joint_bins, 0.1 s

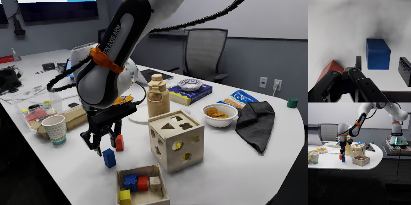R joints 31 53 -3 -91 2 145 26, 604 325 69, 1 0 -100, 0 100 0, 53. Camera 78 555 481, 68 -60 -42, -69 -72 -8

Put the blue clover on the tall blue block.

132 118 126 116 129 130 142 152
